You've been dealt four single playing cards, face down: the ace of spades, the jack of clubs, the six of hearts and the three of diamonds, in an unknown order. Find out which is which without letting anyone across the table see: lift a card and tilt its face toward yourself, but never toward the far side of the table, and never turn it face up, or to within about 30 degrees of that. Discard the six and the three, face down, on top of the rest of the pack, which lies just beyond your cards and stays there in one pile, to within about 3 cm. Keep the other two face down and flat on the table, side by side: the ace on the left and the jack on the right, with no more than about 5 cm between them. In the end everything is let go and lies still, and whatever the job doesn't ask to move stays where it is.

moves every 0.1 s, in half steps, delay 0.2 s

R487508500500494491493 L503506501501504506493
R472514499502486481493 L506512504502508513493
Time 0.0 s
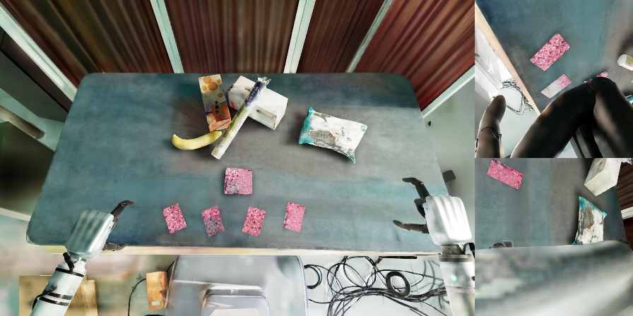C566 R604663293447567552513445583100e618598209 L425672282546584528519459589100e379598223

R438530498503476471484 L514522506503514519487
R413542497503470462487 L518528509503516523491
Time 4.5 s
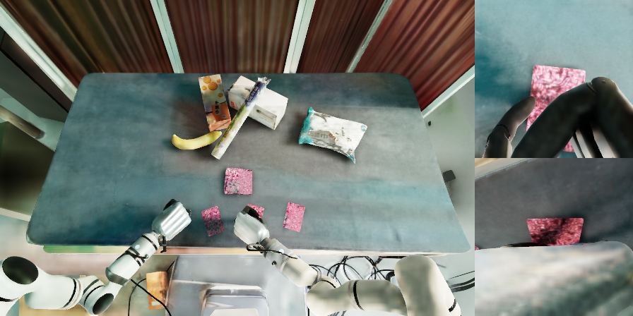C566 R511713294515590541406500533035e585632242 L445713297476590537586502550036e401618246

R502508465496490497500 L496510444496532502500
R502510447496482497500 L494510440497536504500
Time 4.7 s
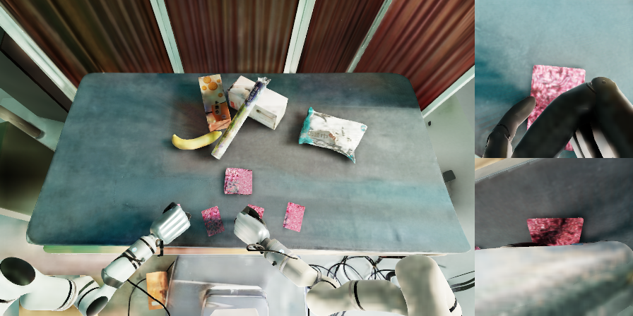C566 R511713293515590541405501533035e586631242 L445713294479590538590502544036e401617246

R503510436496476497500 L493510438497536504500
R503510431498474496500 L493510438497536504500
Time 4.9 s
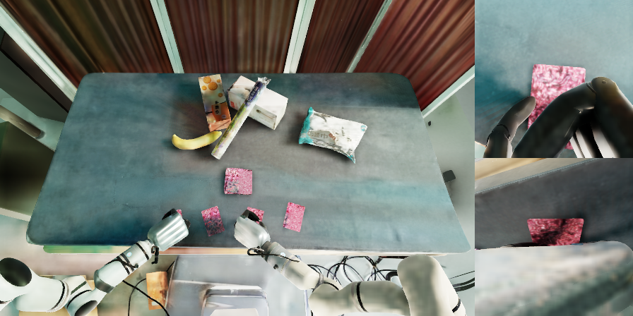C566 R511713290514590541404501529035e587630242 L445713289484590540594502533036e400616246

R505508430499474498500 L493510438497536504500
R505508439497478499500 L495510446496532502500
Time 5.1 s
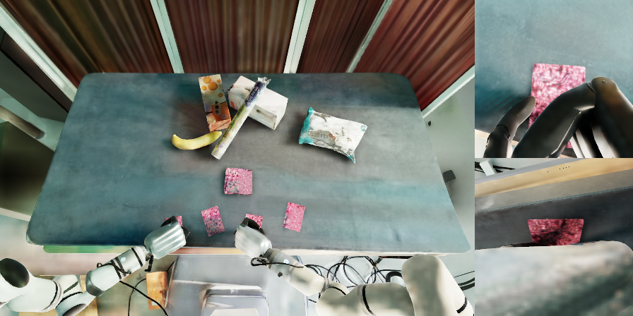C566 R511713284510590542402502520035e588629242 L445713284489590542598502521036e399616246

R505508453498482496500 L495510455496526502500
R504508473498492496500 L496510471499514503500
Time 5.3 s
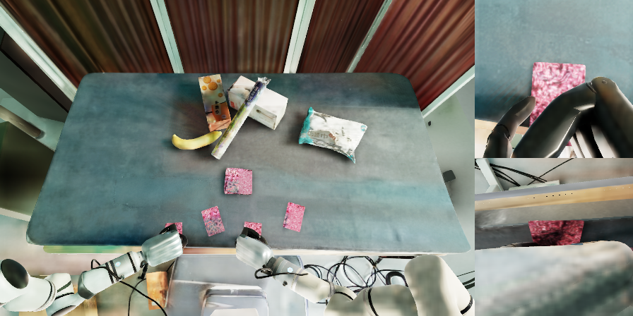C566 R510713277506590543401501512035e590628242 L445713279494590543600503509036e399615246

R504510487 L497510481
R505508493 L498510487
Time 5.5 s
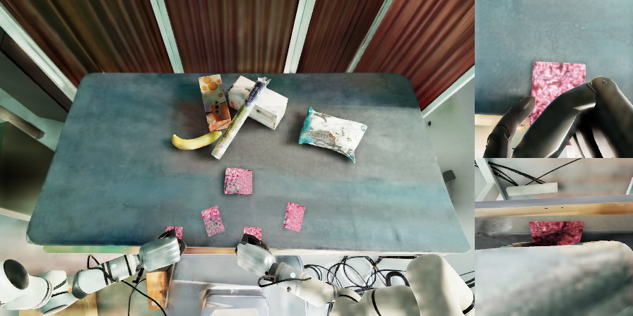C566 R510713274504590544400501507035e590627242 L445713276497590544600503502036e399616246

R505508493 L498510487
R505508493 L498510487
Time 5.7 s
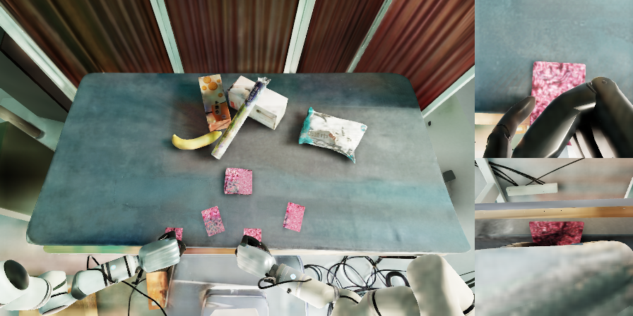C566 R510713274504590544400502507035e590627242 L445713276497590544600503501036e399616245

R505508493 L496510488
R504508494 L496510488
R504508495 L498510487
R504496495 L498496487
R504482495 L498482487
R500484487499498498540 L500486482498504501540
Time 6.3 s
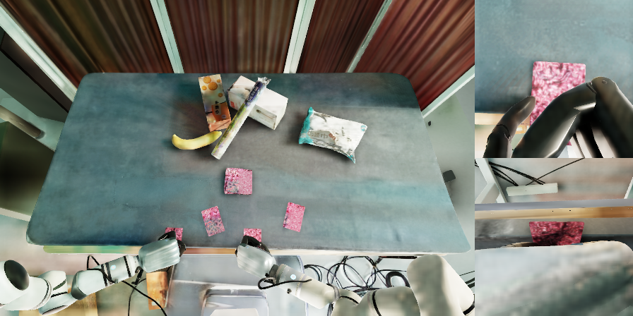C566 R510713273505590543400502507035e591627242 L445713275497590544600503501036e399615246

R494490480501498502540 L502492477499506498540
R493496472499498503532 L503498467498508496532
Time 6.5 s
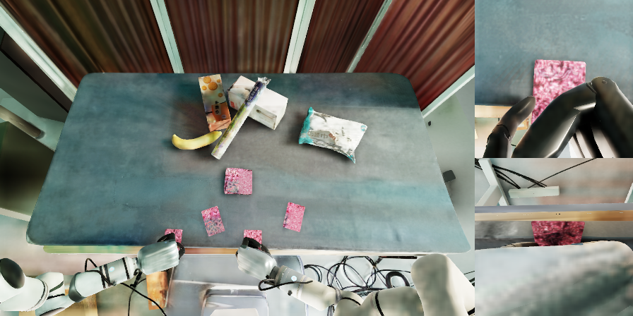C566 R511711272505591542400503506040e592626242 L444711274496590543600504501041e398614246

R490496471501500502516 L503498467499508498516
R492502484501500502510 L502506479500506500509
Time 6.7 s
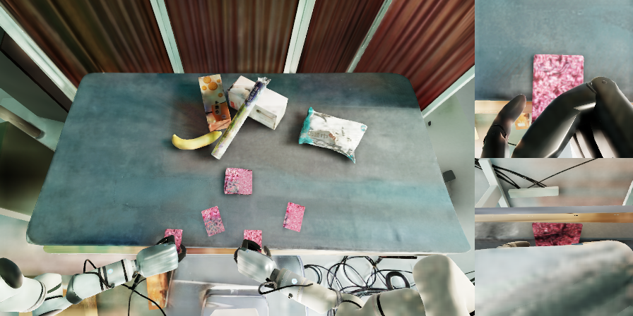C566 R510711269505591542400503505065e592626241 L445711271498590543600503498066e398613246

R496514493498500501505 L501514488
R501516502 L500518496
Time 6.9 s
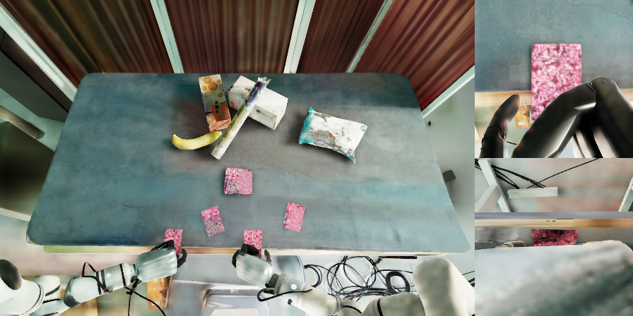C566 R509711267504591542400503505074e592627240 L445711269499590543600503495075e398614245

R498514501 L503518496
R496506502503500501465 L504510498499500498464
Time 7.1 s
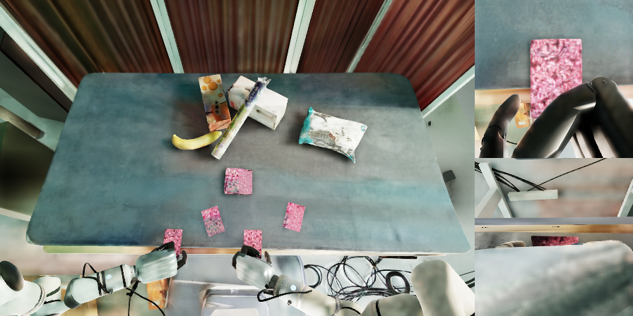C566 R510713266505591542400503505074e592628240 L444713268499590543600504495075e398615245

R496500502503500501465 L504502498501500497464
R496498502501500502483 L502500499501500497483
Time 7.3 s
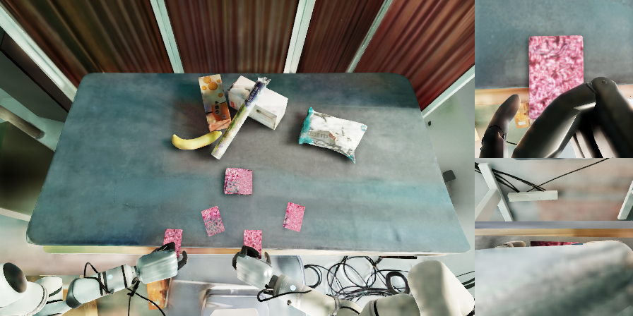C566 R510714266505591542400503505069e591629240 L445714268499591542600504495070e398617244

R499498503501500502495
R499498503500500500495
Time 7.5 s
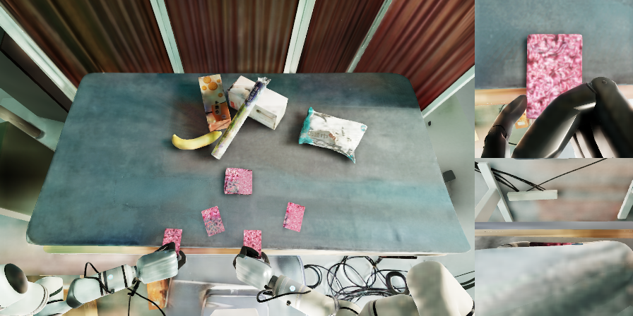C566 R509715266504591542400503505054e591629239 L445714268499590543600503495055e398617244

R499498503500500500495
R499482503500500500505 L502484499500500500506
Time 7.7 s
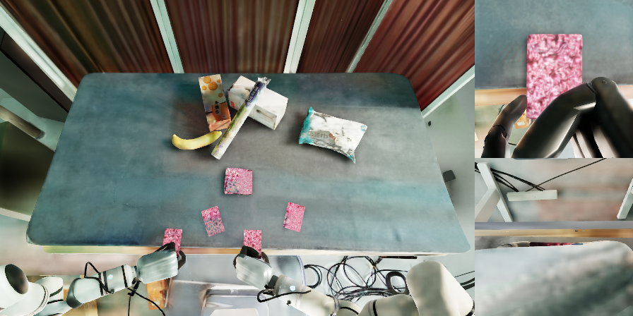C566 R509715266504591542400502505054e591629239 L445715268500590543600503495055e398617244

R501468506 L501470502
R521466527495506494500 L498472514493494495500
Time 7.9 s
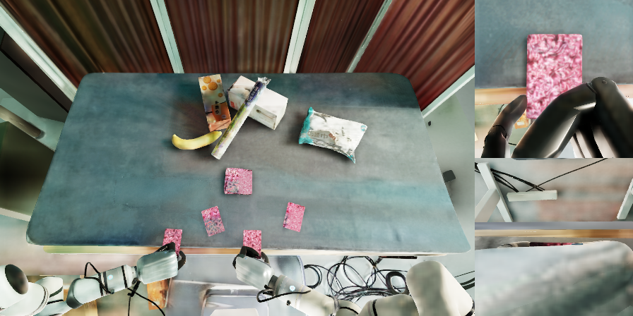C566 R509714266504591542400503505054e591629240 L445714267500590543600503495055e398617244

R542470546487510489500 L499482521487488489500
R573470550482512482500 L504478529485484483500
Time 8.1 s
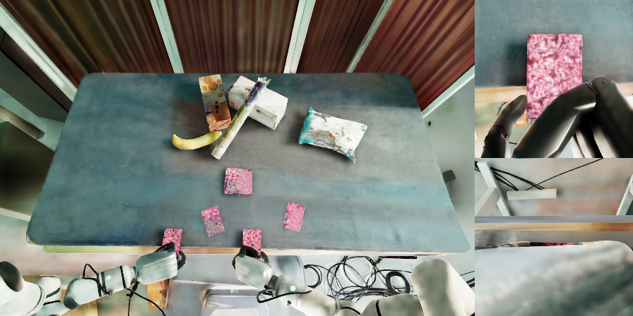C566 R510711267505591541400503505054e593626241 L445711268501591541600501496055e398614245

R594470544479512477500 L506474533482482482500
R608472535477512473500 L505472536480482483500
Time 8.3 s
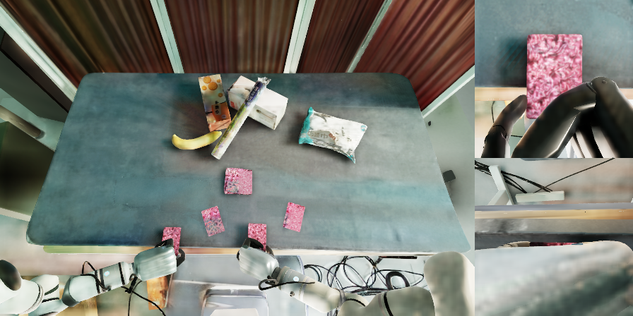C566 R515708271511593536401508508054e595619244 L445710269503594535600496501055e398613245

R608472530477512473500 L506472533479482481500
R604476523476510472500 L509474531477482482500
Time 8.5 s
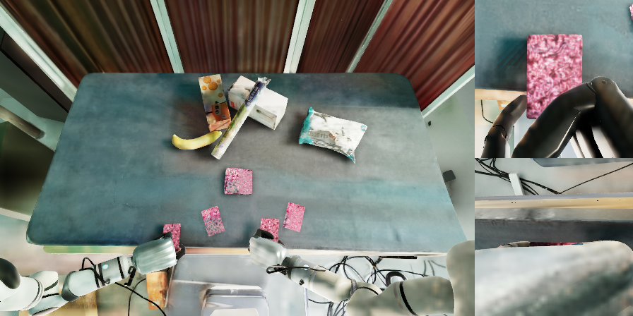C566 R525705275520594528402517512054e598608247 L446707272507596528599490508055e398612246

R601476522478510471500 L510476529477482482500
R594478517479510473500 L510476529476482483500
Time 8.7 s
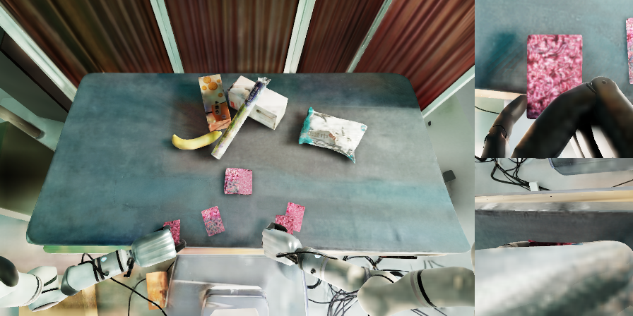C566 R535703277530594518405527514054e598597249 L447705274512597520597484516055e398611247

R591480514479510473500 L511478526474482484500
R586482514478508471500 L514478527475482486500
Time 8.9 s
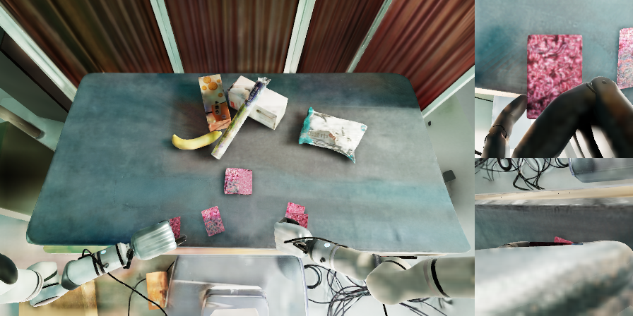C566 R545701279539592509409538515054e598587250 L448702277518598512595480524055e398609248

R580480515480506470500 L514482522473484487500
R573482512480506470500 L513482520471484488500
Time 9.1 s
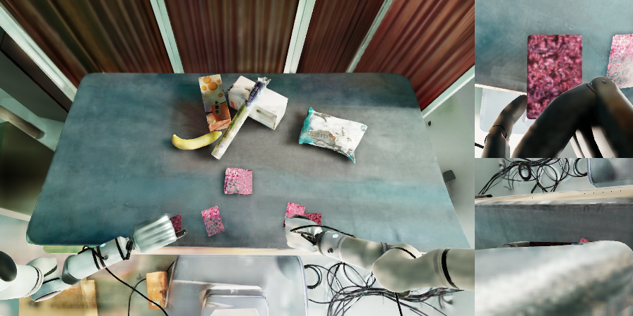C566 R555699279548588500413548515054e596580250 L449700279523597503592477533055e399608249

R569484507478508471500 L513482520471486488500
R563486508480506470500 L514482518471486488500
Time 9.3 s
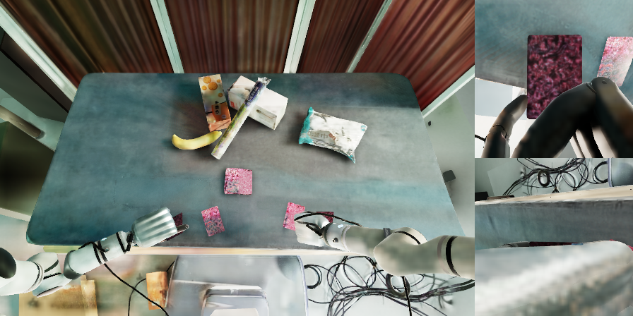C566 R563698281557582492419558513054e594576250 L451698281529596494588476541055e400606250

R557488506479506468500 L513484516471488488500
R551490503479504468500 L513484516469488489500
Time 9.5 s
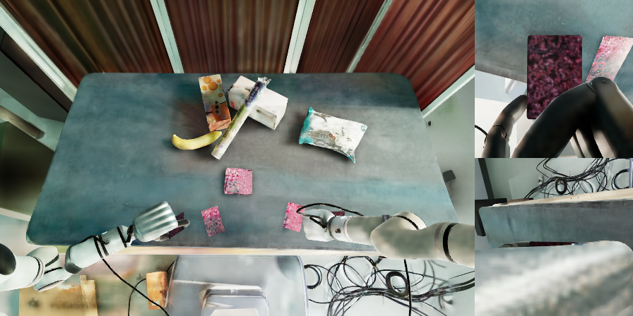C566 R570696282565574484426567510054e591573252 L453696282534593485585477548055e401604252

R547492500477504469500 L511486517470490491500
R543494500477504469500 L508486516470490491500
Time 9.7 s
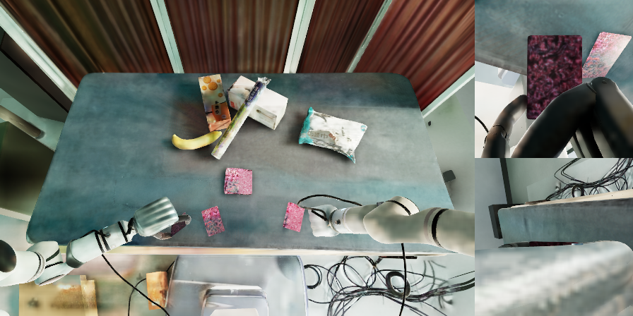C566 R576695282573565478435575507054e587572255 L454695283540588476581479554055e402602253

R540494500480504470500 L506488512471492492500
R530494498482502473500 L505490511474494493500
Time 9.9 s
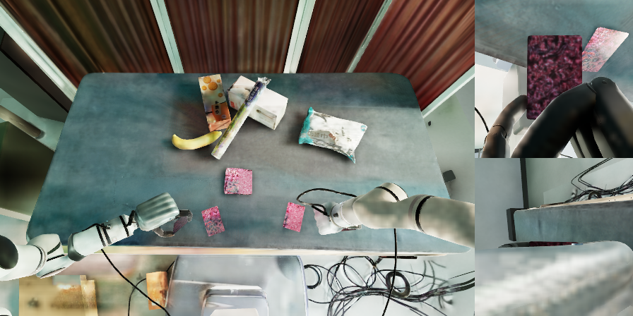C566 R581694283579555472444583502054e582574258 L456693284545583467578482560055e404600254

R524496499483502475500 L505494509478496493500
R510500497491502487500 L500500504488498499500
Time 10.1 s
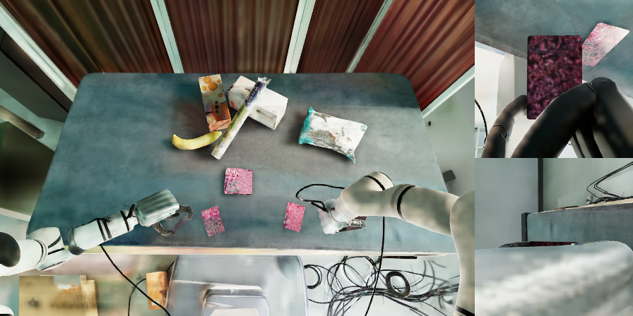C566 R585694283584544468452588497054e577576261 L457691285549577460575486564055e405600255

R500500496
hold
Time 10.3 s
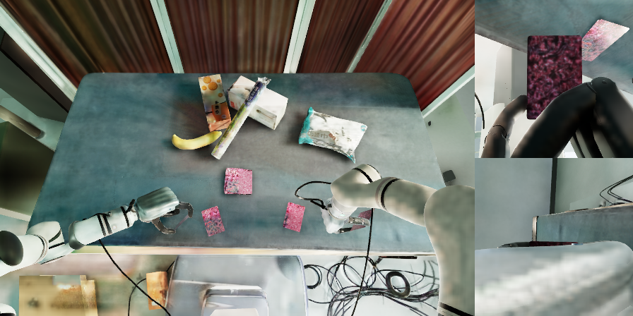C566 R587694283586536465459591493054e573579263 L457691286552573455574489566055e406600256

hold
hold
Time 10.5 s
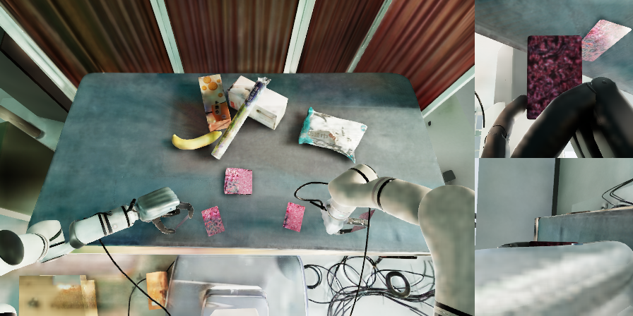C566 R587694283587535464460591492054e573580263 L457691286551573455574489566055e406599256

hold
R486500507503500505500 L518500500513504500500
R471500513505498511500 L538502499528508501500
R461500516509498513500 L560502494534510500500
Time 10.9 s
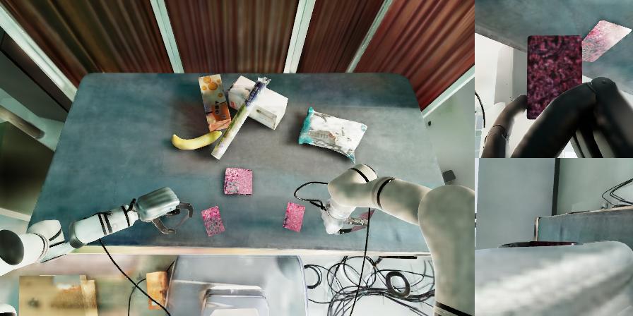C566 R587694283586536465459591493054e573579263 L457691286550575456575489565055e406599256

R461500516508500512500 L568506492538512503500
R454500519509498513500 L574510491537514506500
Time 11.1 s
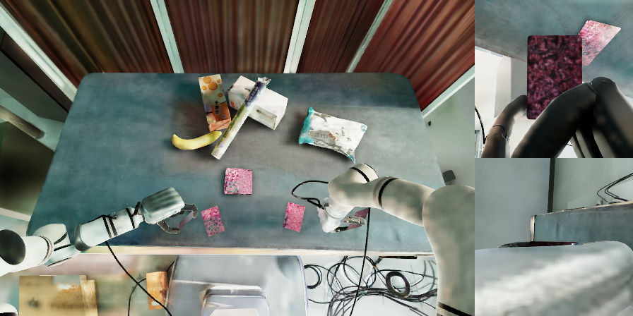C566 R584694284585540466456590494054e573579263 L461692286547581464578482560055e407600256

R443500525511498517500 L574512491536516509500
R440500524512498519500 L575516493537516510500
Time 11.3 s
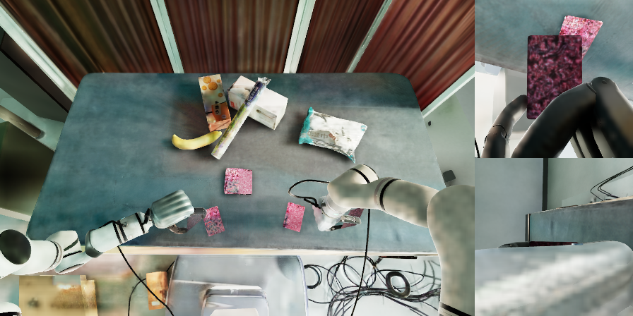C566 R580694286584544467452588497054e574578262 L468693286543587474581476553055e408602256

R440500524512498519500 L572520492535516511500
R440502524511498517500 L569522489532518515500
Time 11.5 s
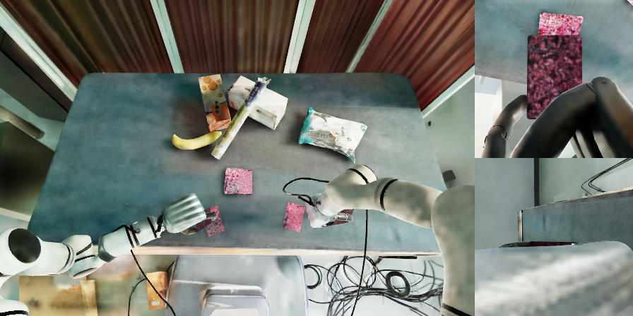C566 R574694288581551470447585500054e574577262 L475694286537592485585472544055e410604257

R440502524511498517500 L565524491533518517500
R440504524513496516500 L561526491532518519500
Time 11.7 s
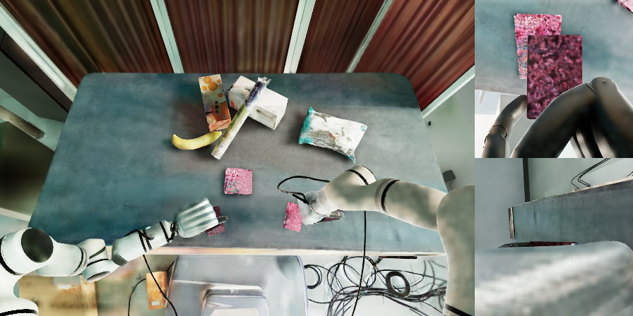C566 R568694290578557473442581503054e574576262 L482697285532595496590472534055e414607258

R439504522513496516500 L556528491531518520500
R441504526513496516500 L550528492532518522500
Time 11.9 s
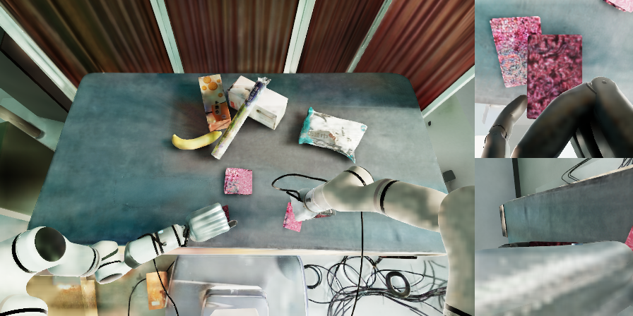C566 R562694293574562476437578506054e574576262 L487699285525597507594474524055e417609259

R438504523511496517500 L546532492531518525500
R438504523513496516500 L538534491529518526500
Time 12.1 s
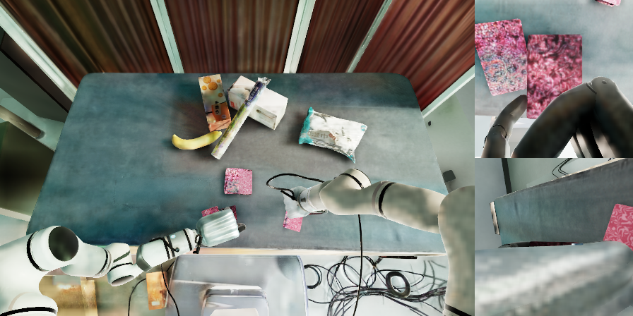C566 R556694295571567480433574508054e574576262 L492702285517597518597480515055e422610260

R439506520513498516500 L532534492527516527500
R439506522513496516500 L521532493520512521500
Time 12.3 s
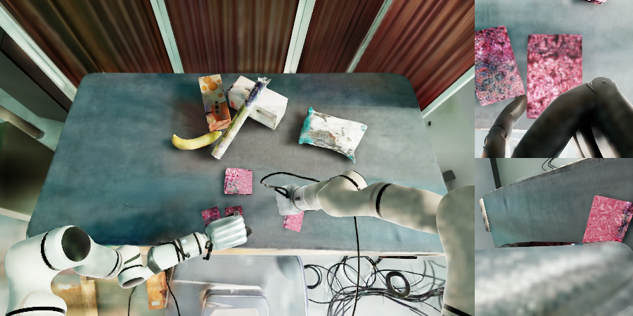C566 R550695298567572483429569511054e574577262 L496705284510595529599488506055e426612260

R439508522513496516500 L516528492514508515500
R439508522513496516500 L507522496507504510500
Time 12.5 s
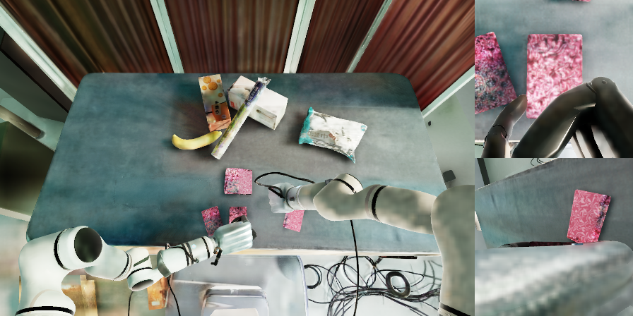C566 R544695300563576487425564513054e573577263 L499708284503592538600497500055e430614260

R439508522514496515500 L504516495
R423512529520496521500 L503504501500500500530
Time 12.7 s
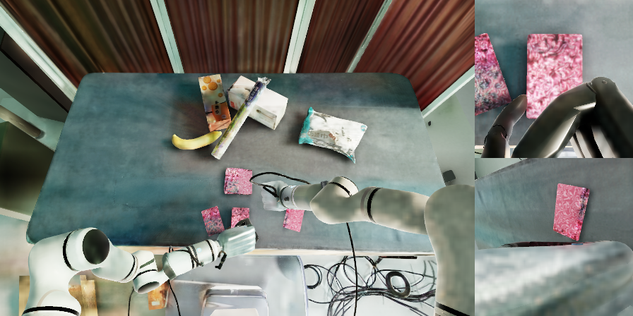C566 R538696303559580491421559515054e571579263 L500711284499590543600502497055e432615260

R402514537525494527500 L502500499499500498530
R398518537529492530500 L500492500499498498515
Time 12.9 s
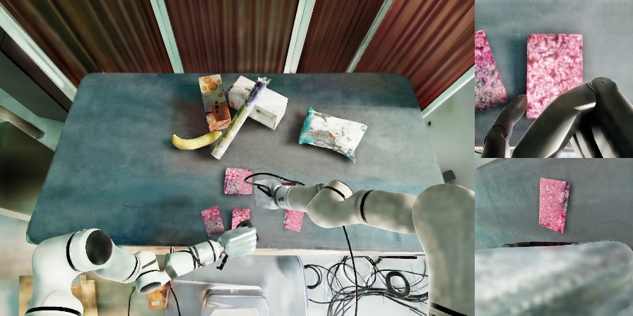C566 R531696305554584496417553518054e568580264 L500712284499590543600503497056e433616260

R404520536529494530500 L500484500500498500505
R415522528528496528500 L459466508500484500482
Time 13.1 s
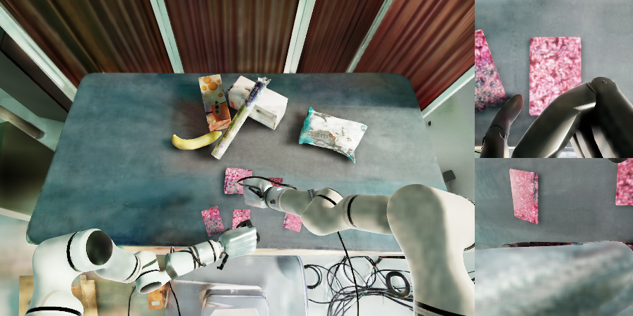C566 R521698309545589506412543521054e563583266 L500712283499591542600503497070e433615260

R423524526528498528500 L418452515500470500482
R439530518528500528500 L387462520497464499475
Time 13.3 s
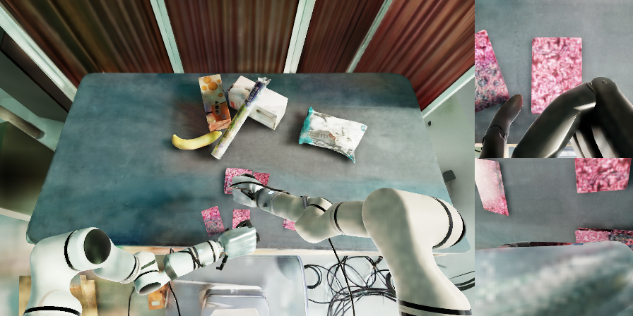C566 R512699313535592517408531522054e559589267 L499710283498590543600503498070e431614260

R446532514529498530500 L382474520499468498485
R459532508521498523500 L378488520500470500488
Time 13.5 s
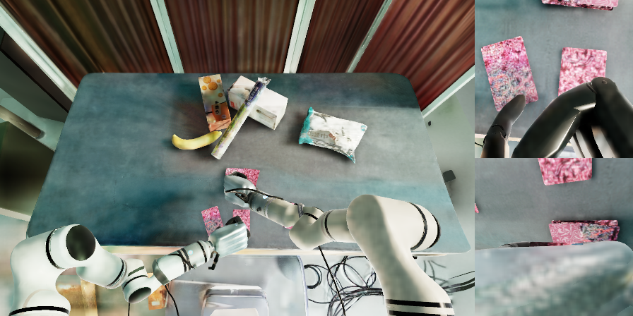C566 R504702316526593527405520525054e558598266 L490705285493590542600503509054e425611260

R471532504514498513500 L379492519500470500495
R485524501505500506500 L414494513500476500500
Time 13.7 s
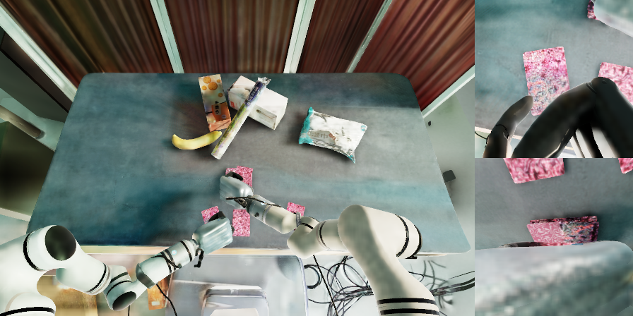C566 R500705318517592536404508525054e558608265 L478703287489590541598503520040e418609259

R495520496 L450496508500482500500
R499508498500500500529 L471498504500486500500
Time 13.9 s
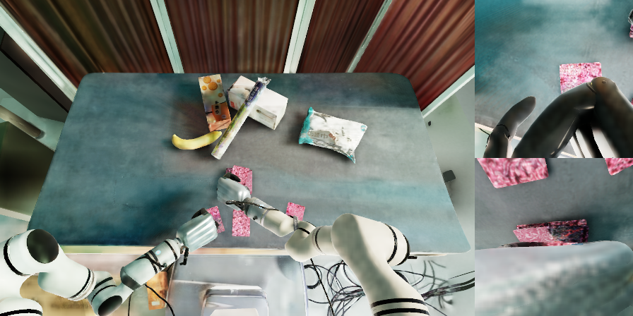C566 R497707319513591540403503525054e557614263 L467703289484590540596504529035e413608257

R499500498500500500529 L469500505500484500500
R499492498500500500516 L503502505500490500500
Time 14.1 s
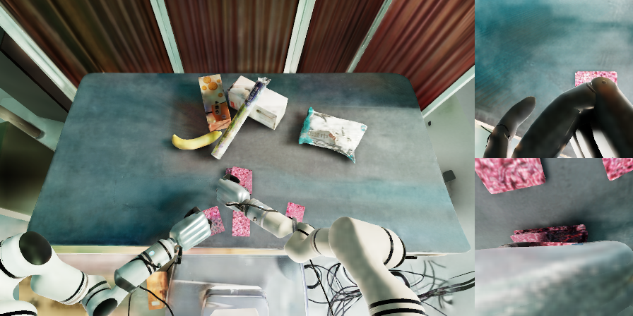C566 R497709319513591540403503526056e557616262 L463702289482590539594504534035e411608256

R500484500500500500505 L538504503
R538474483501502502486 L561504500
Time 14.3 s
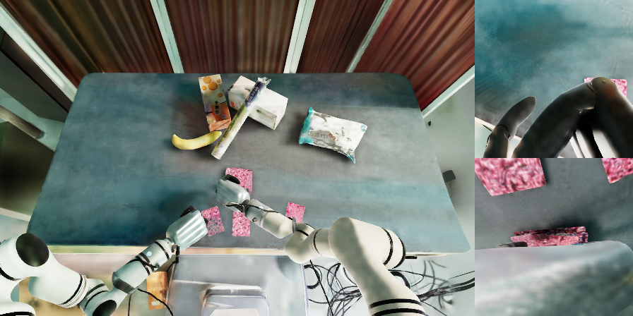C566 R497709318513591540403503525069e557616262 L460703290480590538592504539035e410609256

R576472461501506502486 L561508496
R603486451500508500481 L548514498
